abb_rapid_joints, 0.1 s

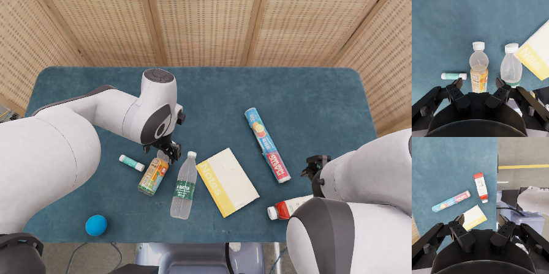R joints 0 -41 1 -153 1 113 45, 336 -239 311, 1 1 -100, -100 -2 -2, 85. L joints 3 18 -16 -124 9 121 -43, 462 156 92, -33 12 -94, -36 -93 0, 85. Camera 251 -15 857, 35 2 -93, 8 -100 0
T_ROB_R: MoveAbsJ [0.4,-40.6,0.7,-152.6,1.1,113.0,44.5], vmax, fine, tool0;
T_ROB_R: g_MoveTo 85.0;
T_ROB_L: MoveAbsJ [3.1,18.4,-15.8,-124.2,8.9,121.4,-43.0], vmax, fine, tool0;
T_ROB_L: g_MoveTo 85.0;

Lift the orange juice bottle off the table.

T_ROB_L: MoveAbsJ [3.2,19.0,-15.6,-125.4,9.3,123.5,-43.2], vmax, fine, tool0;
